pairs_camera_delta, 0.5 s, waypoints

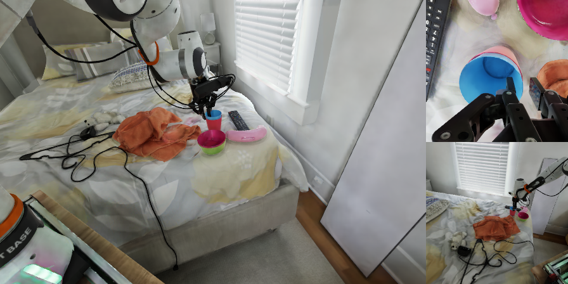R -29 -118 935, 18 75 64, -82 47 -32, 25. Camera 535, -9 -81 -58

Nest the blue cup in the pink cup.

position x=-7 y=-41 z=-63 rotation rx=-3.4 ry=-9.2 rz=-4.4 grip=+39
